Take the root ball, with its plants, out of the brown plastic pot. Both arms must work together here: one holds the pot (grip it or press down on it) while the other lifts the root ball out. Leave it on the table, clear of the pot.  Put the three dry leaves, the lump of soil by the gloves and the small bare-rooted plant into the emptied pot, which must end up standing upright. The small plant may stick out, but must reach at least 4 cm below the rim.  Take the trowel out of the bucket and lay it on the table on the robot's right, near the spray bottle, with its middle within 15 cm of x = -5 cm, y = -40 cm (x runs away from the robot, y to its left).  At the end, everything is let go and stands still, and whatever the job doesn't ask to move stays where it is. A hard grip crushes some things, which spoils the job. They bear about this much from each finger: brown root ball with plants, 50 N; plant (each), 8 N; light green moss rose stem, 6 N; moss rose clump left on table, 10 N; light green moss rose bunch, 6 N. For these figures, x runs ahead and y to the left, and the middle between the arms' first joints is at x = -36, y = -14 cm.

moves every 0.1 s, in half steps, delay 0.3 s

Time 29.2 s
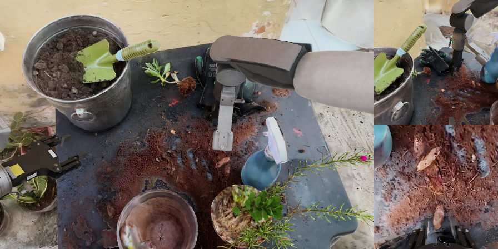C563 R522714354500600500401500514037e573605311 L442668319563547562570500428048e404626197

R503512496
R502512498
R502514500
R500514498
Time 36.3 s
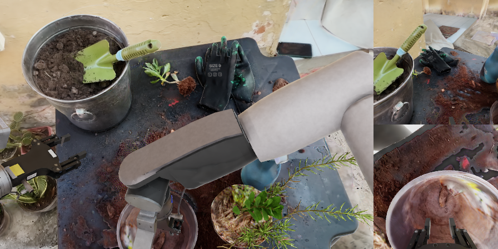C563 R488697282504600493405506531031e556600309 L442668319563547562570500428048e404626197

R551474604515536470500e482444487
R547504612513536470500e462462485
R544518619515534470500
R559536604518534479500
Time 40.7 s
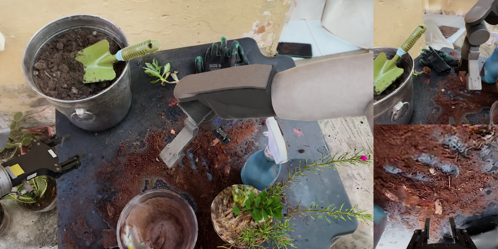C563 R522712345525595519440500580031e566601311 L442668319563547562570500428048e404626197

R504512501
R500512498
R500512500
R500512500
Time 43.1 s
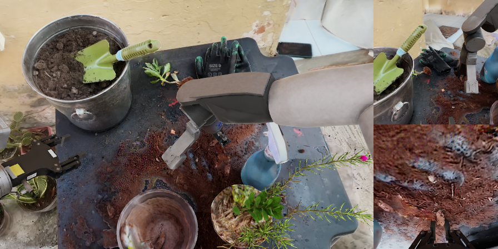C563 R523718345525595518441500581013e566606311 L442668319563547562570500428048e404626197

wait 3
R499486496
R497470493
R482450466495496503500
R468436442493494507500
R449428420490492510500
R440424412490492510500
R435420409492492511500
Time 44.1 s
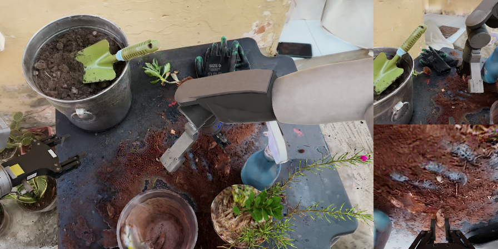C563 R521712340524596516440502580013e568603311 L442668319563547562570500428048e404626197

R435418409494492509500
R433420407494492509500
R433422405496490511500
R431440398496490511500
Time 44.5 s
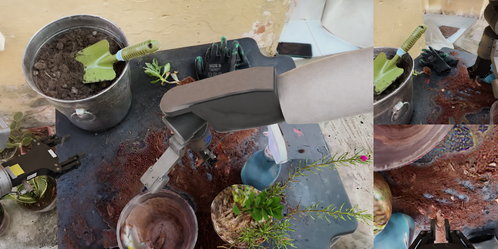C563 R510698321517598510436503577013e568595311 L442668319563547562570500428048e404626197

R430458392494490511500
R430498388492490511500
R435530387492490511500e445548490
R455568409490492508500e459568491
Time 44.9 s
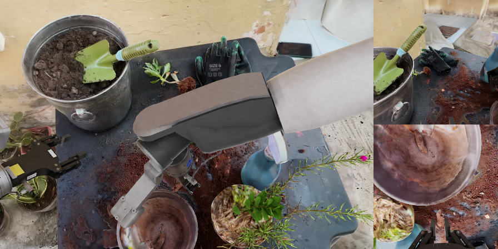C563 R497686302510599507432502574013e563592310 L442668319563547562570500428048e404626197

R471588436490492508500
R489606468493496505500
R499612482
R505586493
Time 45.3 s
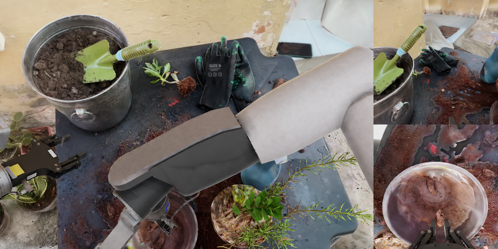C563 R484696282501600502428499569013e554603308 L442668319563547562570500428048e404626197

R505556493
R500524498498500500519
R500508500498500500519
R500500502500500500514
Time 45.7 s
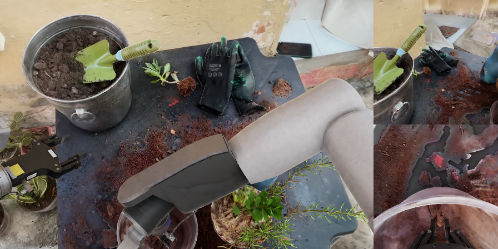C563 R484712280500600501427500568013e553614307 L442668319563547562570500428048e404626197

hold
hold
hold
hold
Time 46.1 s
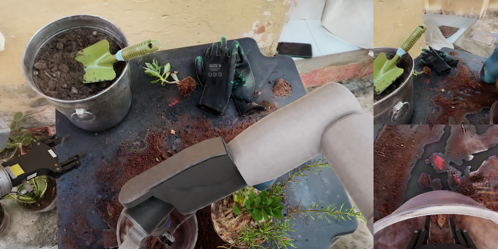C563 R484714280500600500427500568031e552615306 L442668319563547562570500428048e404626197

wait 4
R500486500
R500472500
R499438506496496501500
R500414510494490501500
R507412528488480500500
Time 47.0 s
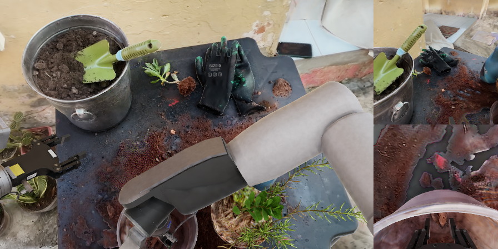C563 R485712280501600500427501568031e553614306 L442668319563547562570500428048e404626197

R518422538482472499500
R539424566480468499500
R555422581478464498500
R562444600482466497500
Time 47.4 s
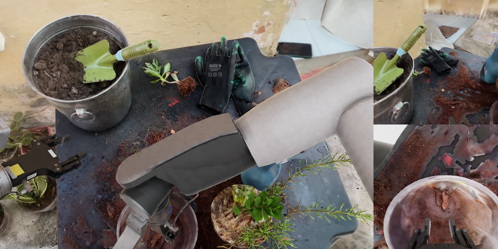C563 R487698280503600491419508559031e556603309 L442668319563547562570500428048e404626197

R561468606484468497500
R558510608484470497500e512494500
R554538609486470500500e492512501
R562562598488472500500
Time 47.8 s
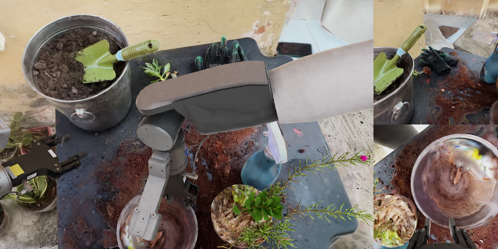C563 R498685295510597476407517532031e565593311 L442668319563547562570500428048e404626197

R564574584487472502500
R579582561484472509500
R587580546483470515500
R575566525484476520500e530526501
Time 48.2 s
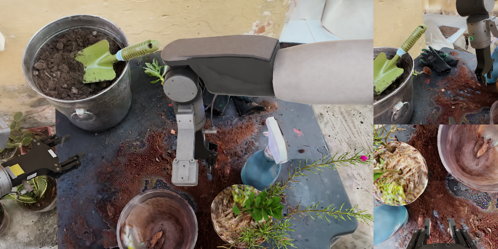C563 R509692315515594469402518506031e567596311 L442668319563547562570500428048e404626197

R551552511488480522500e522514500
R529534507494486513500
R513528504495496507500
R502518498
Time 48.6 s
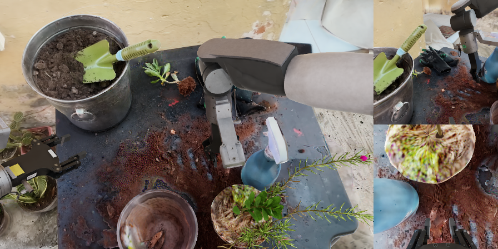C563 R524708323510592462402503481031e571604311 L442668319563547562570500428048e404626197

R498506498
R496500499
R496498499
R496498499
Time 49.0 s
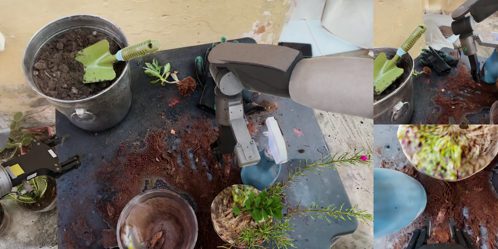C563 R527711324508591460402500480031e572606311 L442668319563547562570500428048e404626197

R496498501
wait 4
R498506498
R498510498
R498512498
R498512500
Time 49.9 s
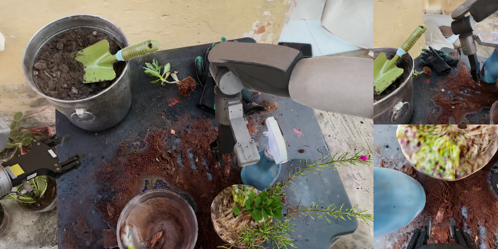C563 R526711324508591460402499480031e572607311 L442668319563547562570500428048e404626197

R498512500
R500510498
R502510498
R502510500
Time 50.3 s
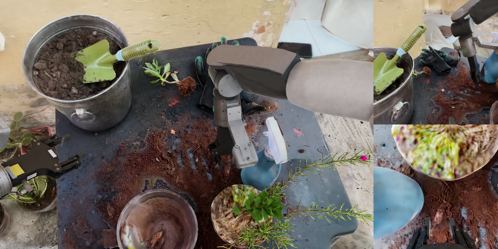C563 R526713324508591460402499480031e571608311 L442668319563547562570500428048e404626197

R500512500e490502498
R500508500
R506508501
R503508505
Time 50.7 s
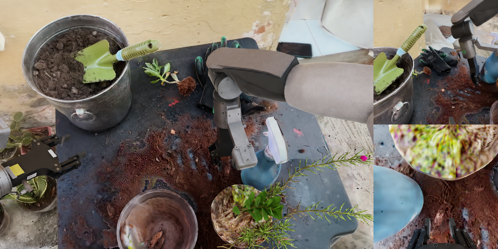C563 R525715323507591460402499480031e571609311 L442668319563547562570500428048e404626197

R504508503
R504510499
R504512499
R504510501
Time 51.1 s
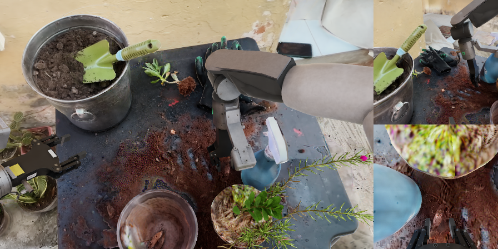C563 R525716324507591460402499480031e569610311 L442668319563547562570500428048e404626197

R500500500
R500500500
hold
hold
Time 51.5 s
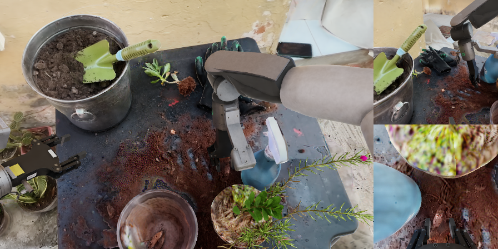C563 R525717324507591460402499479031e569611310 L442668319563547562570500428048e404626197

R504504501
R504508501
R504506501500500500478
R504506501500500500478
R502506498500500500486
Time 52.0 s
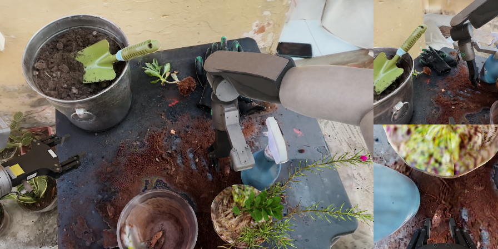C563 R525717324507591460402499480032e569611310 L442668319563547562570500428048e404626197

hold
hold
hold
hold
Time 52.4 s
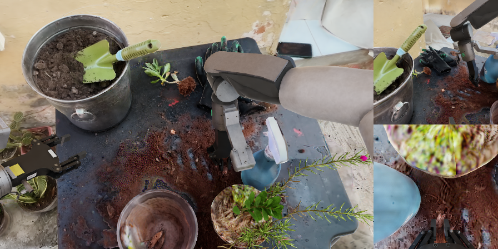C563 R525718323507591460402499479012e569611310 L442668319563547562570500428048e404626197

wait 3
R498488500
R496476499
R471452491504504503500
R450436483507506505500
R432422462509506506500
R426416446513508506500
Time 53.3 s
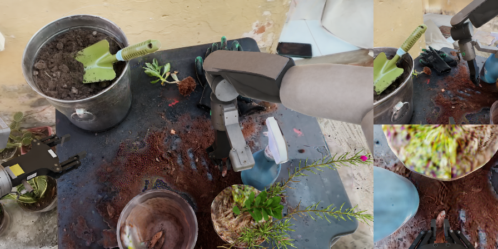C563 R524715322507591460402499480012e569608311 L442668319563547562570500428048e404626197

R434410436513506506500
R443406431513506506500
R445412429513508504500
R442418427511508504500
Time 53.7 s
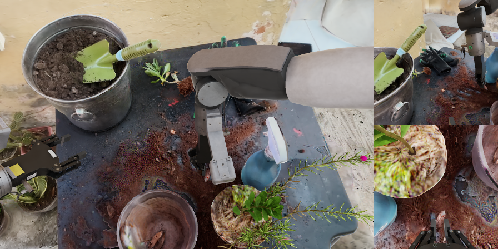C563 R511701314502594466401497487012e571597311 L442668319563547562570500428048e404626197

R437454420510504502500
R432486411510502502500
R436524403506502501500
R437546406504502503500
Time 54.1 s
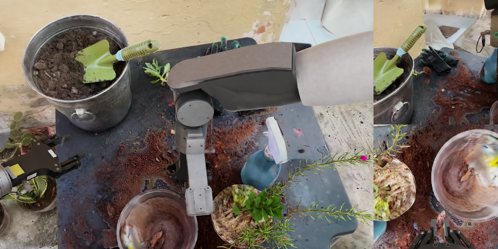C563 R499686299498597474400496494012e571585310 L442668319563547562570500428048e404626197

R456574427
R472588448502500500500
R490598476e480590500
R498600486e494600499
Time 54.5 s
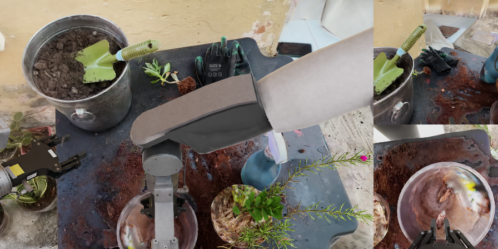C563 R486691282495598479400494497012e559588309 L442668319563547562570500428048e404626197

R500574488494504499500
R501548492
R500522498500500500520
R502510498500498500520e504514499
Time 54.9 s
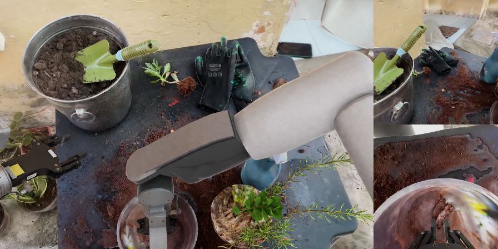C563 R484709278495598481400495497012e553602308 L442668319563547562570500428048e404626197

R500502500500500500514e506510501
hold
hold
hold
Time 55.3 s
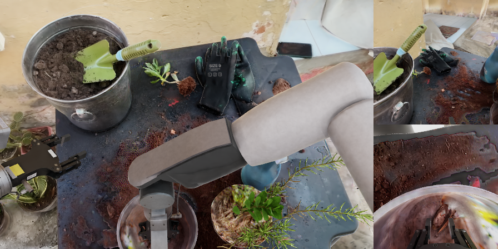C563 R484714278496598480400495497030e553606308 L442668319563547562570500428048e404626197

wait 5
R500486500
R502472500
R505434509500504500500
R509404516500508498500e540462513
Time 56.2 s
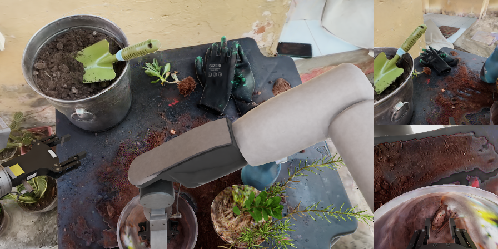C563 R484713278496598480400495498032e554606308 L442668319563547562570500428048e404626197

R519388540502518498500e558452514
R531388552503528496500
R551418582505536493522
R560444598505540493522
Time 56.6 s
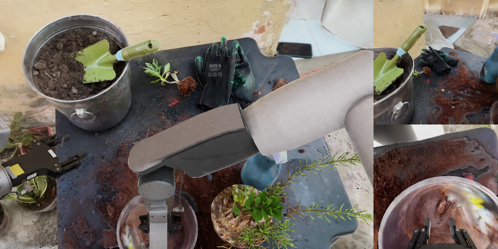C563 R487697280496598479400497505032e561600310 L442668319563547562570500428048e404626197

R573482606503544492515
R574504608503544492500
R578524609502544490500e556492496
R574530608501544492500e543496495
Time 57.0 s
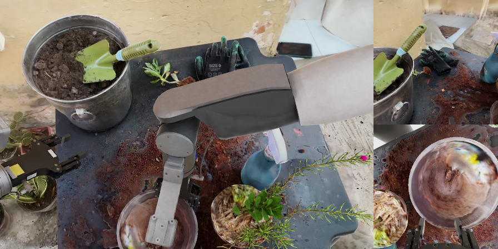C563 R496685295496598482404502529052e573592311 L442668319563547562570500428048e404626197

R574532612501546492500
R576530611502548490500
R579532607502550490500
R579532603499548492500
